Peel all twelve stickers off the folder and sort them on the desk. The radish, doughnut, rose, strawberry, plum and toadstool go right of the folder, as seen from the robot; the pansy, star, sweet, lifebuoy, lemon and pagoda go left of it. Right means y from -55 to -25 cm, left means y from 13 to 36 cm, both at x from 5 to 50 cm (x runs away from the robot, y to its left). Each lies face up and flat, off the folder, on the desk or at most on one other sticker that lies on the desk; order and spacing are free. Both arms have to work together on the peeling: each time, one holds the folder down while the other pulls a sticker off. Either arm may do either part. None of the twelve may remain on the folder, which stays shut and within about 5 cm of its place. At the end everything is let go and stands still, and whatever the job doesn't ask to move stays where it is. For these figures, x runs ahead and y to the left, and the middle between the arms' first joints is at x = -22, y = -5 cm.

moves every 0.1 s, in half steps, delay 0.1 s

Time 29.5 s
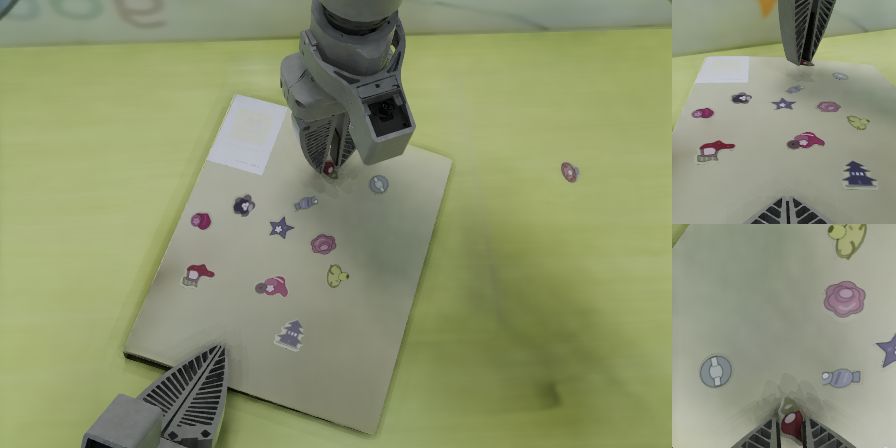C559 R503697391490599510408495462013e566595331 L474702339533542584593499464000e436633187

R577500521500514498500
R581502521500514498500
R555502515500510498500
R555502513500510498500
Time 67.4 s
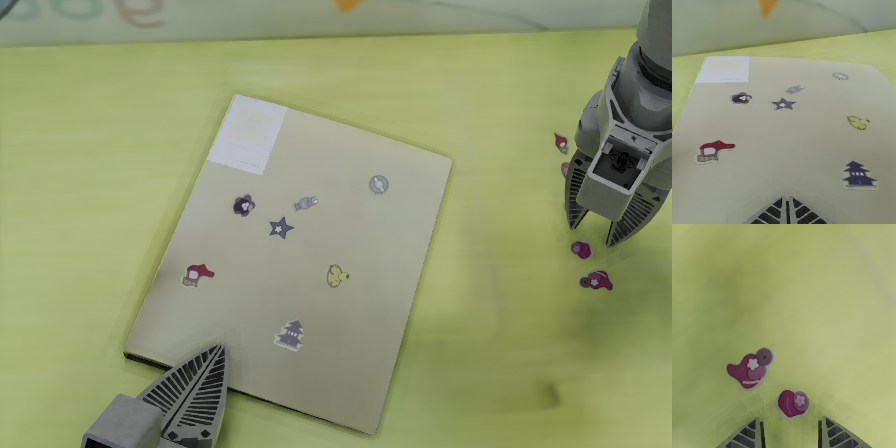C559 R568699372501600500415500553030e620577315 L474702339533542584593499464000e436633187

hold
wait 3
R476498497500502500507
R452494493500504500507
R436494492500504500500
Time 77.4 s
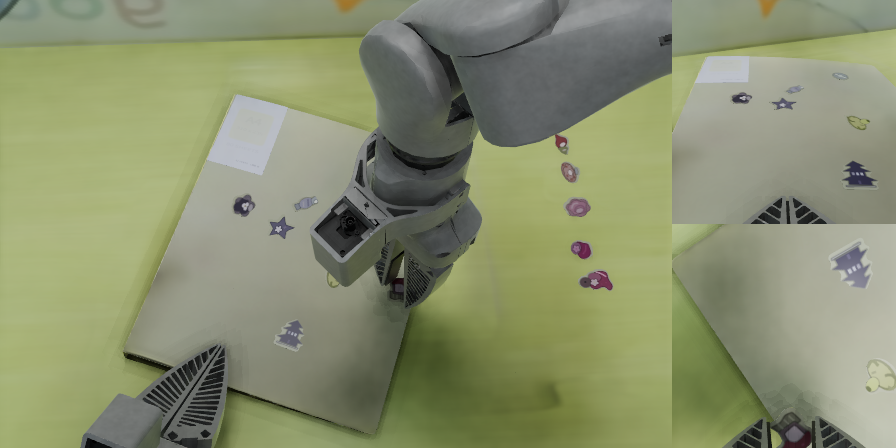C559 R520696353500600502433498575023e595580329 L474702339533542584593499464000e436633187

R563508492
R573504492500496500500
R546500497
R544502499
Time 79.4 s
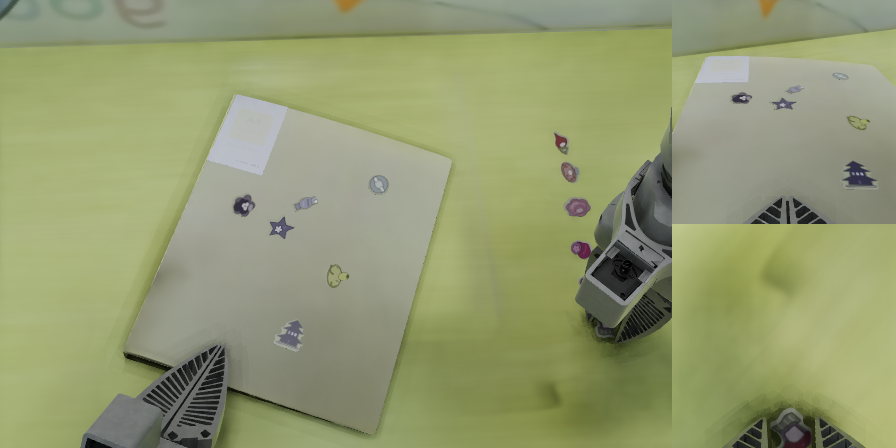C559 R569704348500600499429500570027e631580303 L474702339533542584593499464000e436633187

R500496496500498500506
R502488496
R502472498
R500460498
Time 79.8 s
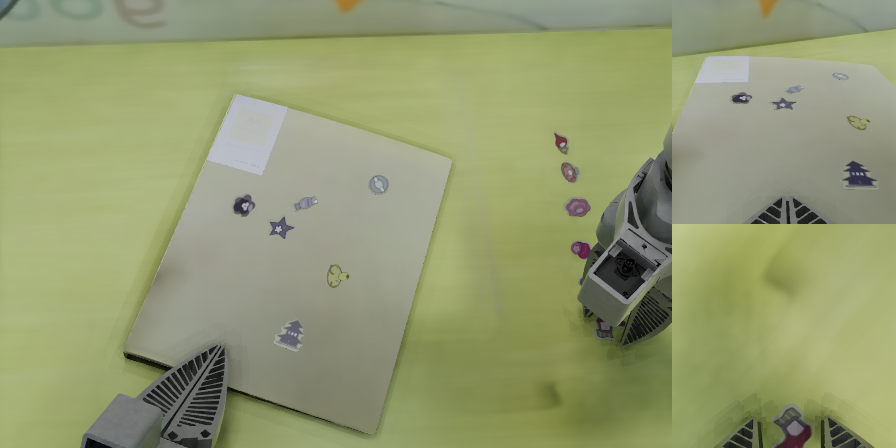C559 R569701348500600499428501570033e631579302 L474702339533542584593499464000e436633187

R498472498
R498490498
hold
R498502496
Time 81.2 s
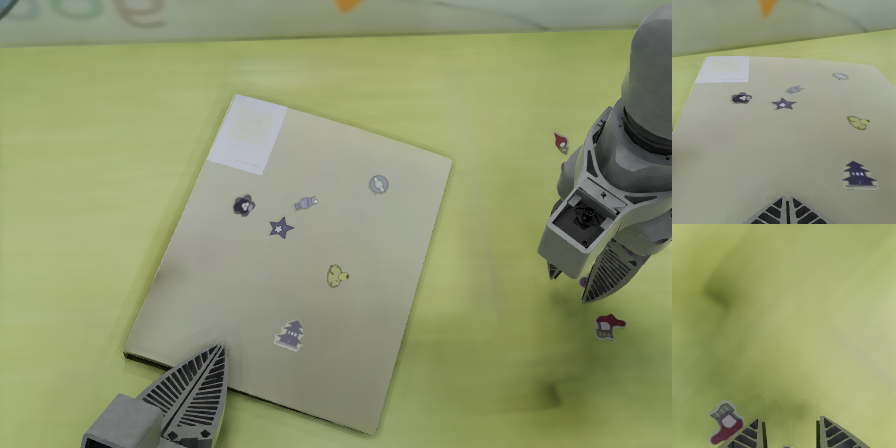C559 R557695357498600501426498567028e624577311 L474702339533542584593499464000e436633187

R462502526502496502500
R448500537
R439500545502496504500
R460502526
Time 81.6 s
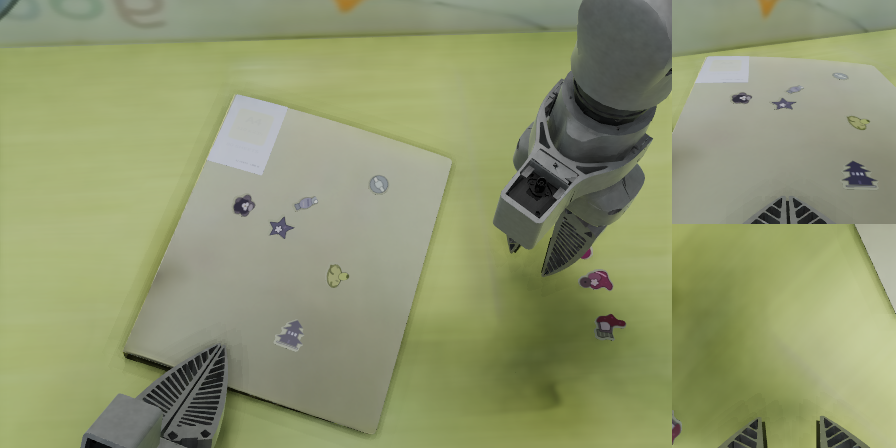C559 R547695364496600502425496566028e617577317 L474702339533542584593499464000e436633187

R458504526500496502500
R446502539502496504500
R439504543
R460504526500496502500
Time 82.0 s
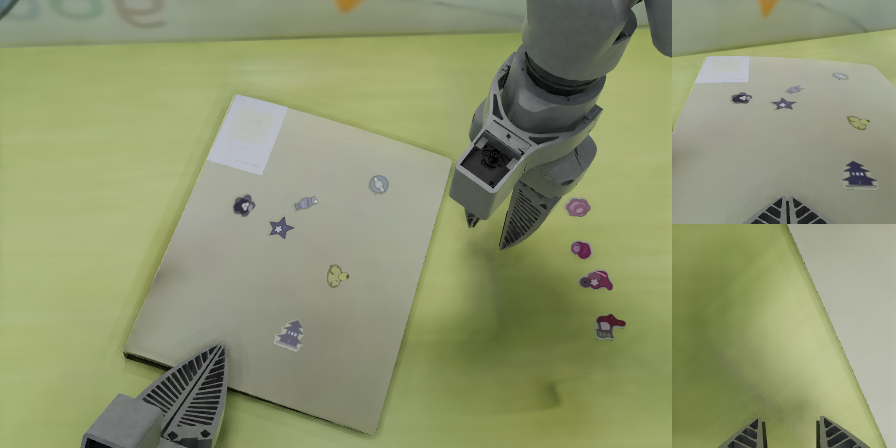C559 R538695371494600502424494564028e609579323 L474702339533542584593499464000e436633187

R458506526
R448506535500496502500
R438508540502494504500
R459508524
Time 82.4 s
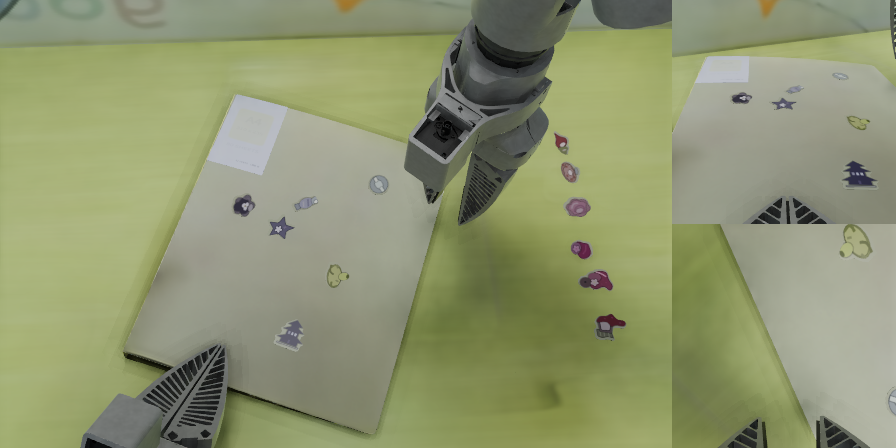C559 R528696378492600503422492562028e601582327 L474702339533542584593499464000e436633187

R461512524
R456512529500498502500
R454514527500496502500
R463512520500496502500
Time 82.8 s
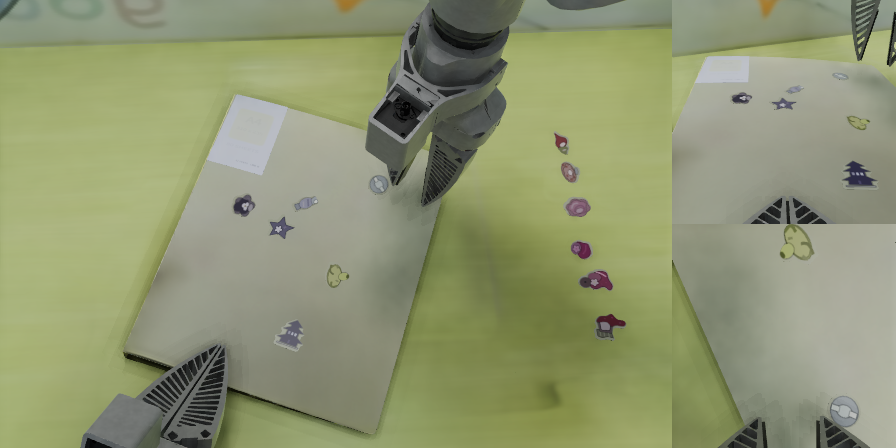C559 R521698384491600503421491560028e593586330 L474702339533542584593499464000e436633187

R475508513
R481512509
R483514509
R486514507500498502500
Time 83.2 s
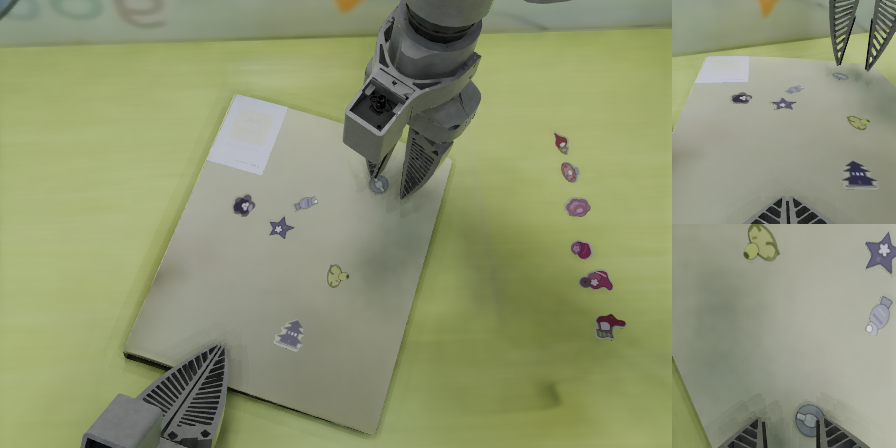C559 R517699386491600503420491560028e588589331 L474702339533542584593499464000e436633187

R488512505
R490510507
R490506507e488496503
R494508506e492496502
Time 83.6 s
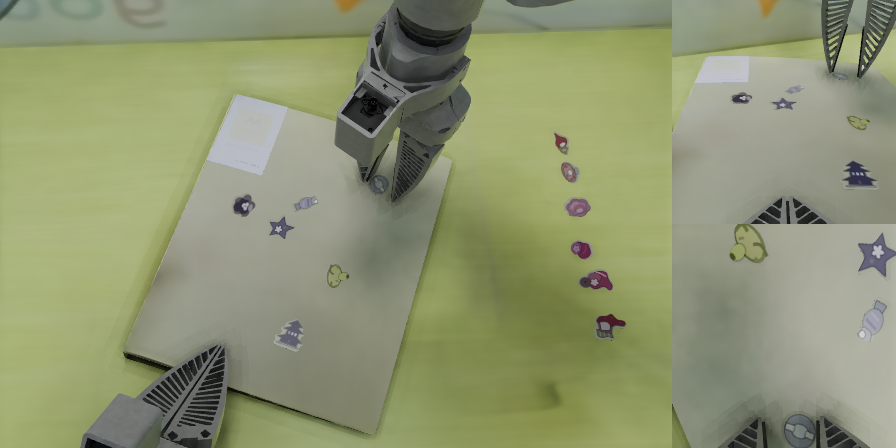C559 R515702387490599502420491559028e585591331 L474702339533542584593499464000e436633187

R496506506
R498506506
R498508502
R500506502
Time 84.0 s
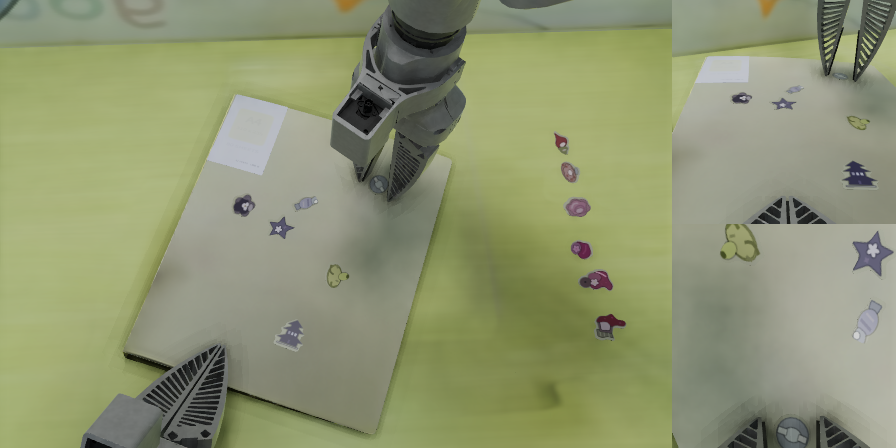C559 R514703387490599503420490559028e584591331 L474702339533542584593499464000e436633187

R500504502
R500504500
R500504500
R500504502
R500504502
R500504500
R500504500
R500504502
R500504502
R500504500
R500504500
R500504502
R500504502502500500495
R500504500502500500495
R502504500500500500493
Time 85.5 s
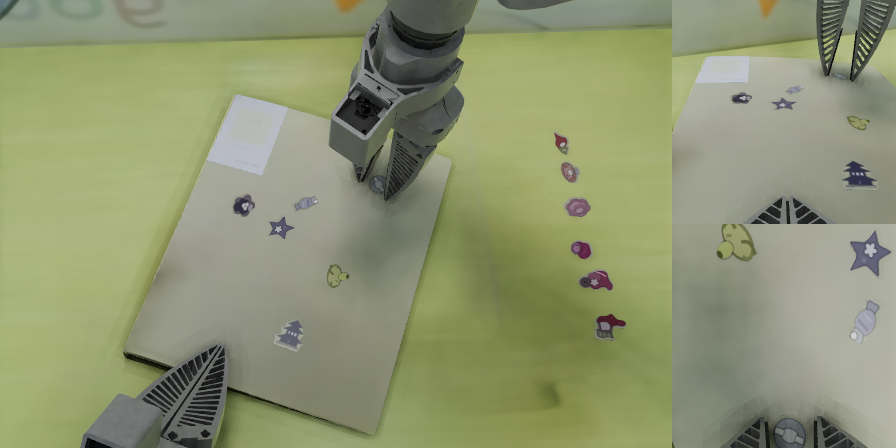C559 R514703388490599504420489559024e584591331 L474702339533542584593499464000e436633187

R504504498500500500493
R504504498500500500493
R502504500500500500493
R502504500500500500495
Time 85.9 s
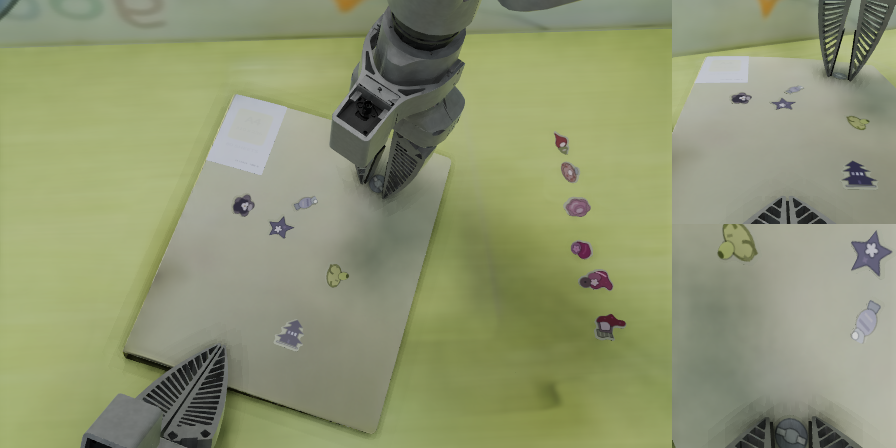C559 R514703388489599503420489559019e585591331 L474702339533542584593499464000e436633187

R502504500500500500495
R502498500500500498507
R504490500
R504476500
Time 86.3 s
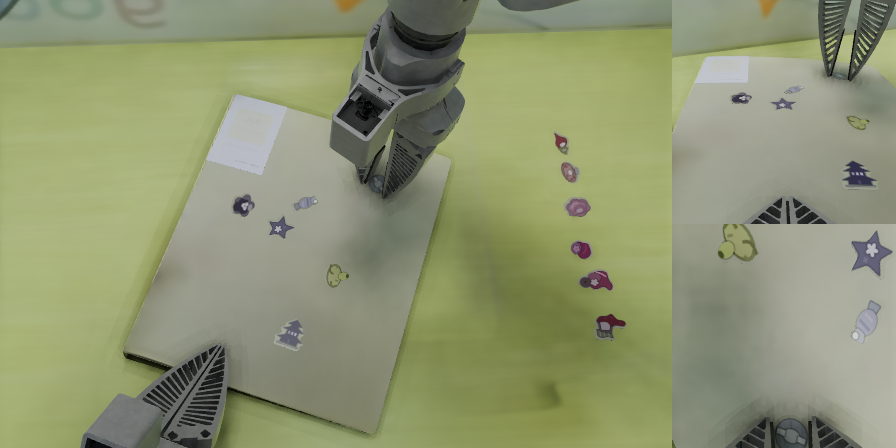C559 R514703387490599503420490559019e585590331 L474702339533542584593499464000e436633187

R504466498
R504474504
R502486506
R500494504
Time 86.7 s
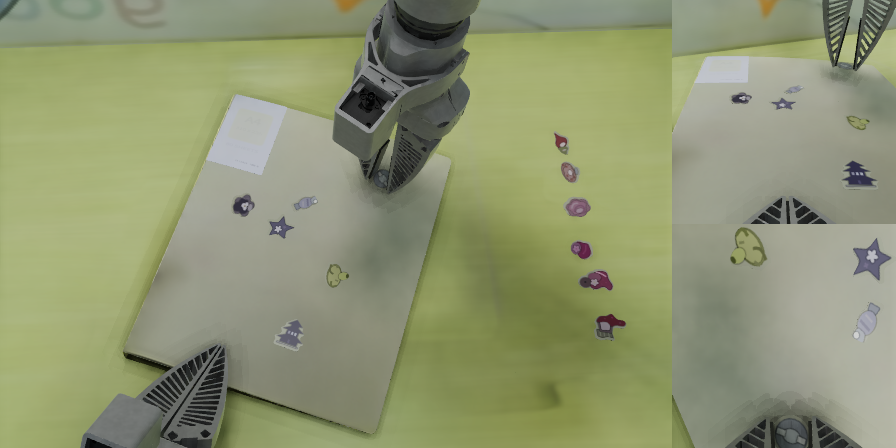C559 R515699387490599503420490559019e586588331 L474702339533542584593499464000e436633187

R498494504
R498494504
R498494502
R498494502
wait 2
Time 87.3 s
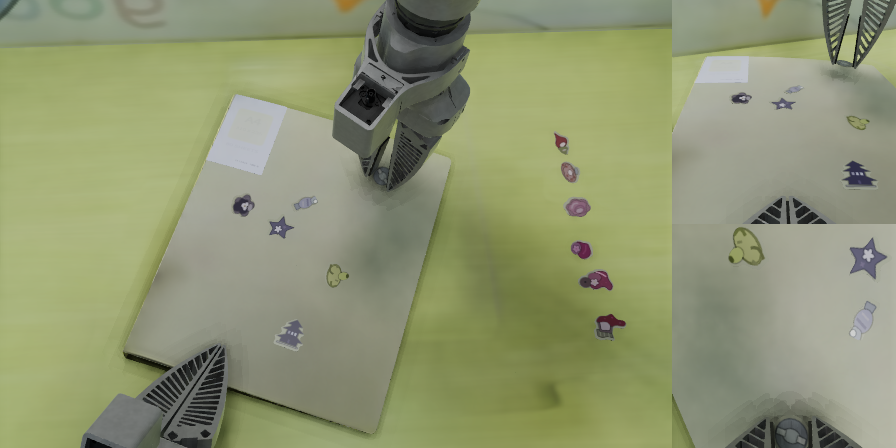C559 R515698387490599503420490559019e585588332 L474702339533542584593499464000e436633187

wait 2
R476498501502500502500
R454496499
R434494496504500502500
R426496494506500502500
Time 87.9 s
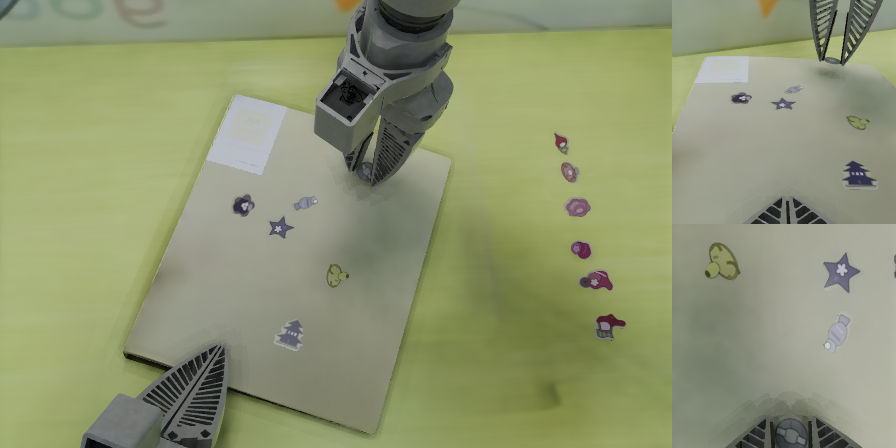C559 R509697388489599505420489559019e582588332 L474702339533542584593499464000e436633187

R426498494506500502500
R426498492506498502500
R426498494506500504500
R424498494506500504500
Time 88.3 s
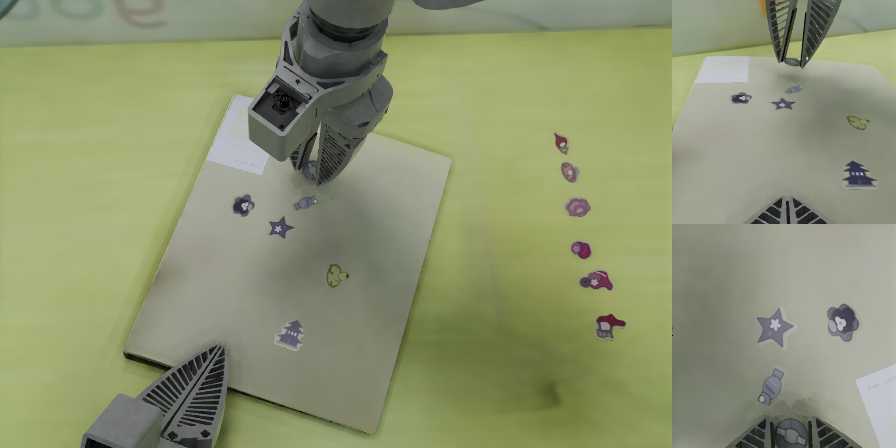C559 R495695387488599509421485559019e574588332 L474702339533542584593499464000e436633187

R424502496506500502500
R420502493506498502500
R420502493506498502500
R422506493506500502500
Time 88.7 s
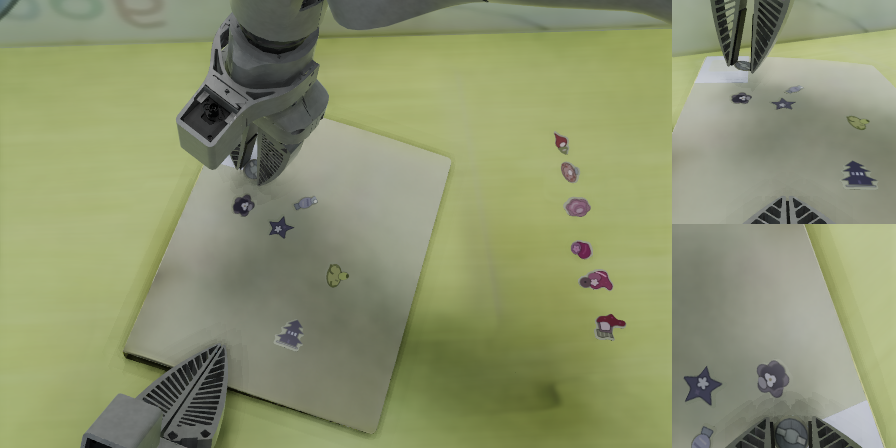C559 R478694386485598514421480558019e562591331 L474702339533542584593499464000e436633187

R424510494506500504500
R422512493506498504500e439538478
R426520496506498502500e434546470
R434534490504500500500
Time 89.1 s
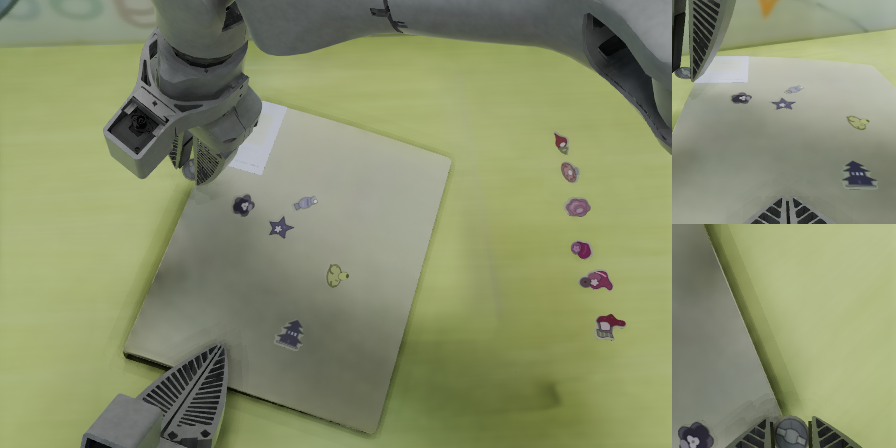C559 R465695387483597517422476558019e552596328 L474702339533542584593499464000e436633187

R441534489504498502500
R459536488
R476540493
R488530495
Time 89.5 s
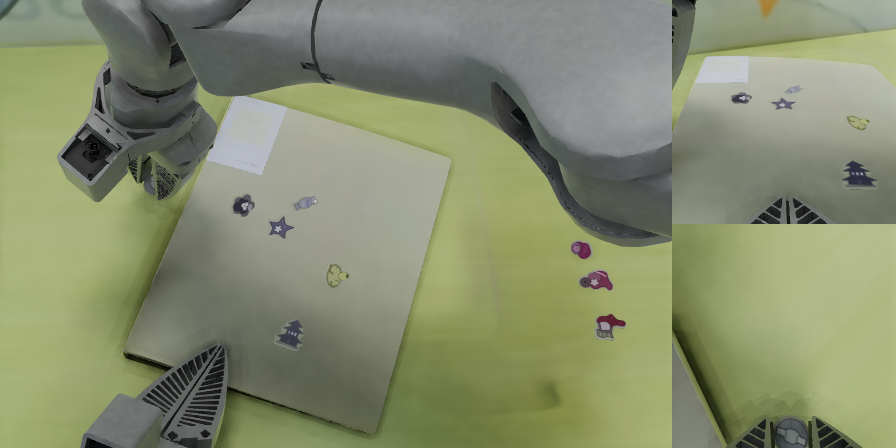C559 R455702386482596519422474557019e542603322 L474702339533542584593499464000e436633187

R494514494502500500514
R498504498502500500511
R504494504502500498506e504506500
R504484506e504502502
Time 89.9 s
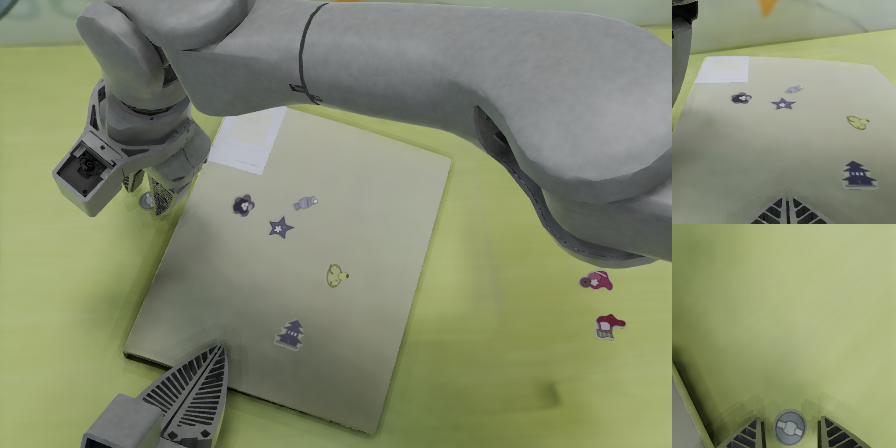C559 R454702385482596520422473557030e540604321 L474702339533542584593499464000e436633187

R504476498
R502464500
R502472506
R502490504
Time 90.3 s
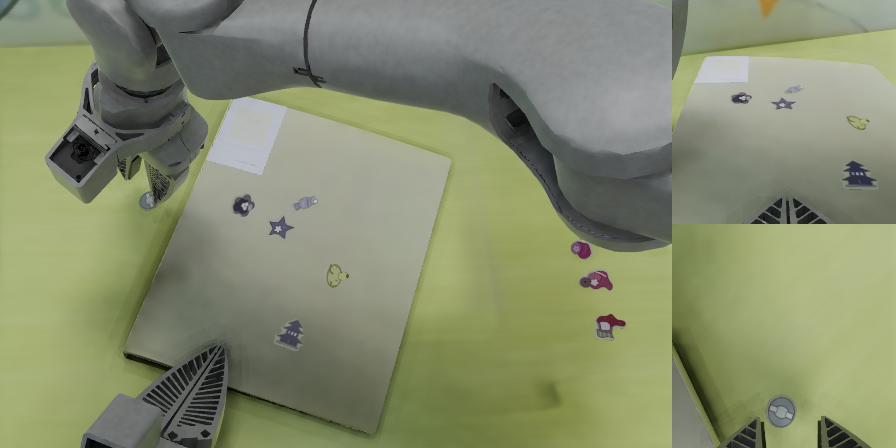C559 R454697385482596520422474557030e541603322 L474702339533542584593499464000e436633187

hold
hold
hold
R522494497496504500495
R546488495494508498495
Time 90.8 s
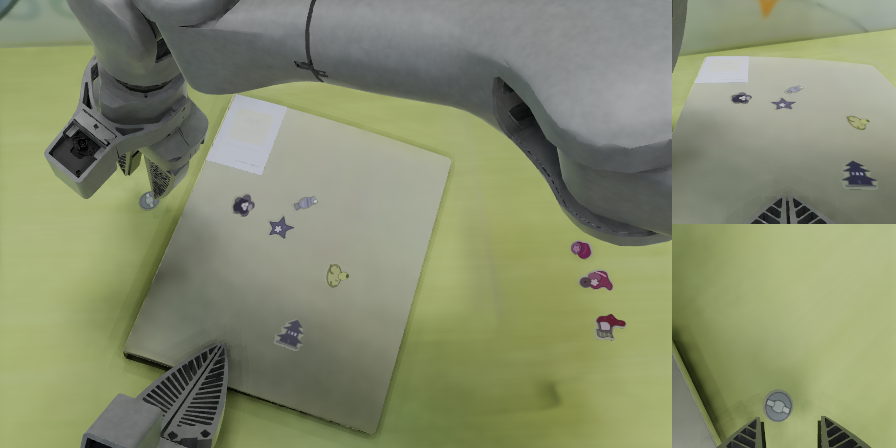C559 R455697384482597519423474558027e544601324 L474702339533542584593499464000e436633187

R566486500492514496500
R572488498490518495500
R572490498490518497500
R574494498492518498500
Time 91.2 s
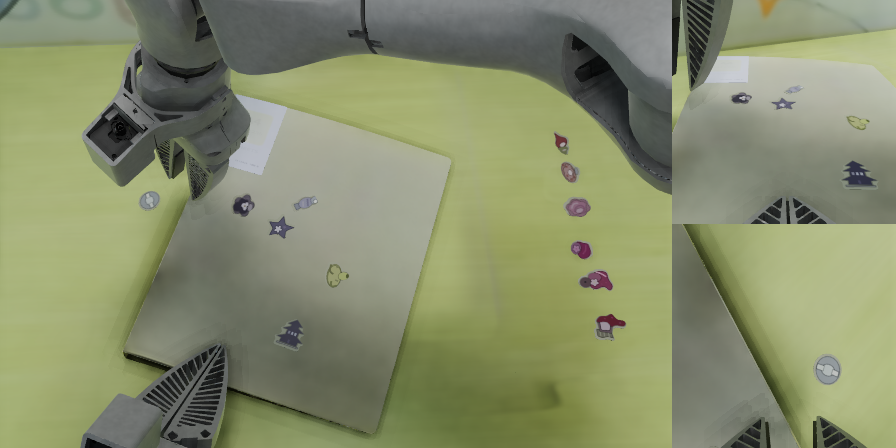C559 R469695383487598514429481567024e553598328 L474702339533542584593499464000e436633187

R576498498490518495500
R576500496490518495500
R544500499494510498500
R542506498494510498500
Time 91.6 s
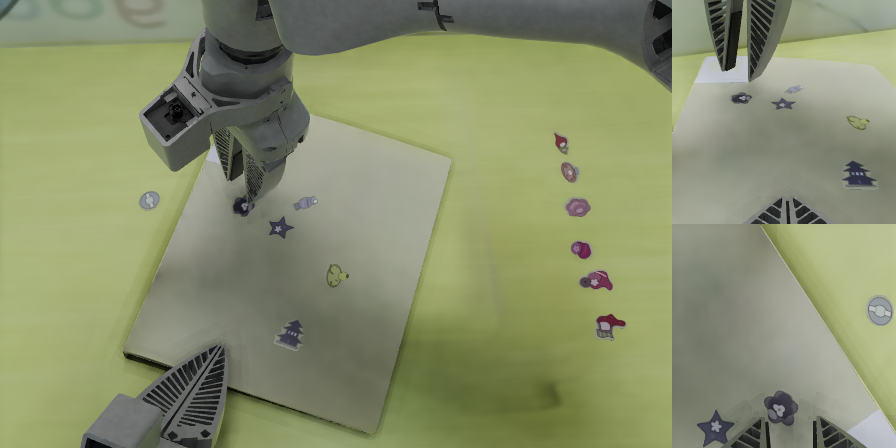C559 R481694382490599510436486575024e561596331 L474702339533542584593499464000e436633187

R546512497494512498500
R550512499494512498500e528486506
R542512496494510498500e522484505
R526502506
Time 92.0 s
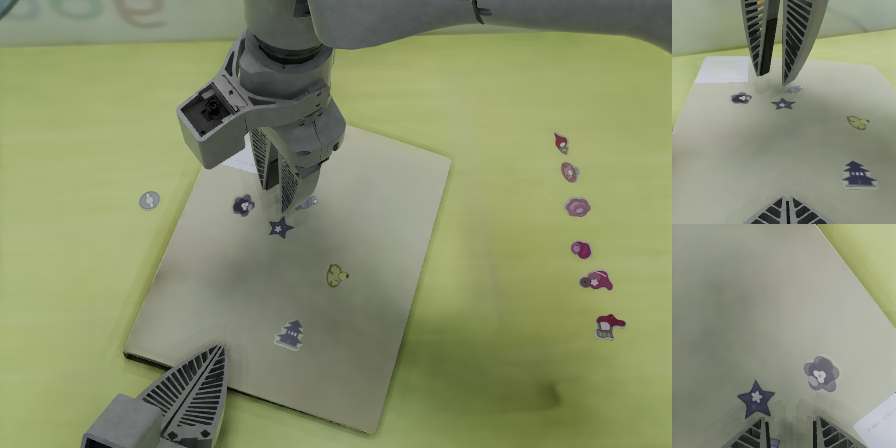C559 R491697380492600505442492581024e566595331 L474702339533542584593499464000e436633187

R518510503498504498500
R516516501
R514520499
R510518497498502500500
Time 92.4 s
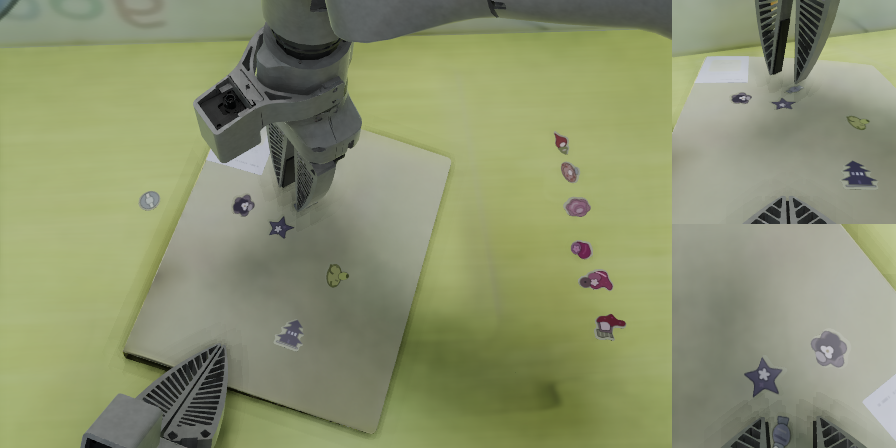C559 R494698381493600504444493582024e568594332 L474702339533542584593499464000e436633187

R508516498
R506514498e500492502
R504514500e496490502
R498506506
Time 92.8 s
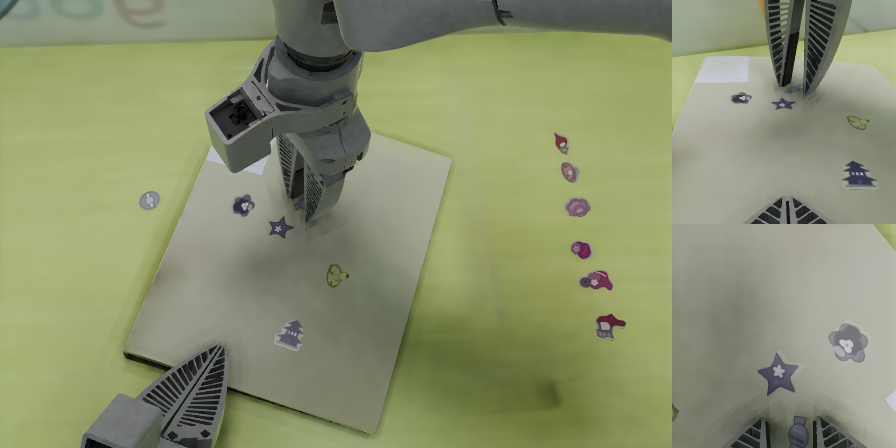C559 R495701380493600503445494583024e568595332 L474702339533542584593499464000e436633187

R498508504
R500510502
R500508500
R500508498
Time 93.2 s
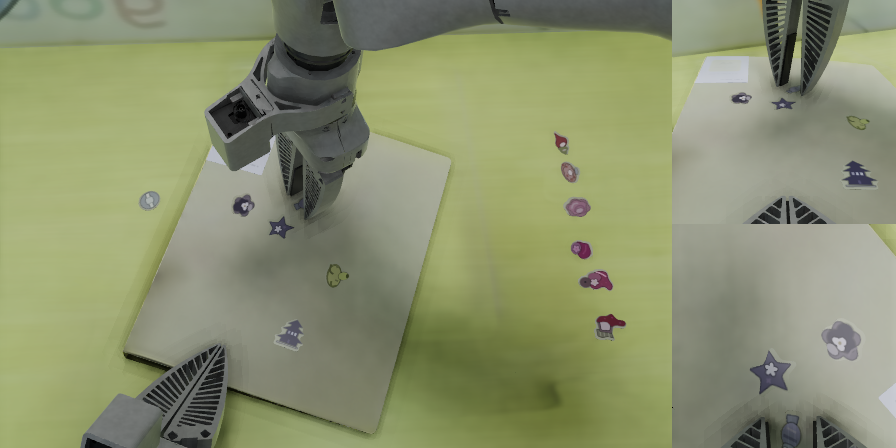C559 R495701381493600504445493583024e568594332 L474702339533542584593499464000e436633187

R500506498
R500506498
R500506498
R500504498
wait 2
R500502500500500500485
R500502500500500500485
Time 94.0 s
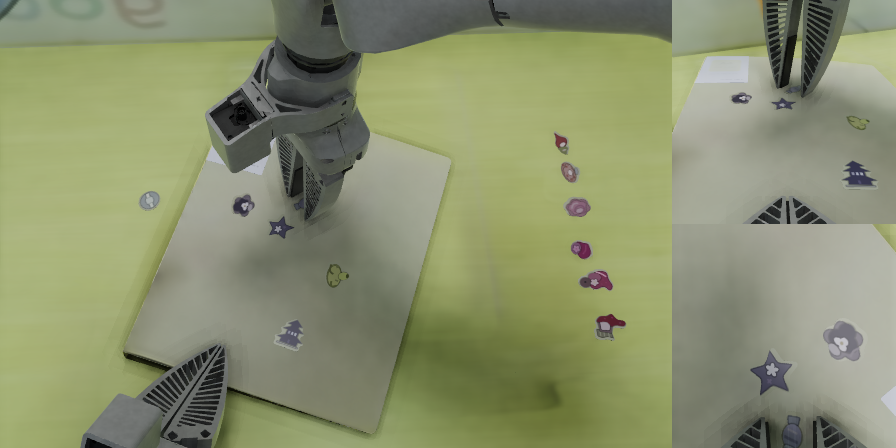C559 R495702381493600504445493583021e568594332 L474702339533542584593499464000e436633187

R498502502500500500493
hold
hold
hold
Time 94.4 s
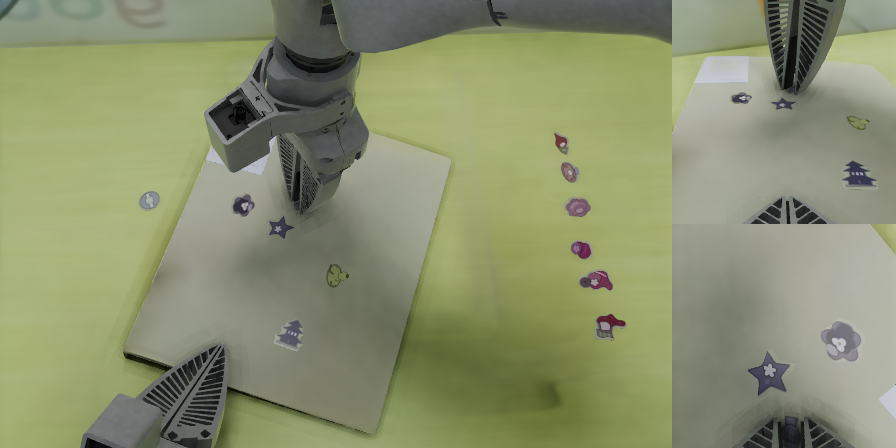C559 R495702381493600504445493583011e568594332 L474702339533542584593499464000e436633187

R502494498
R502488496
R502474496
R502464498
R502472506
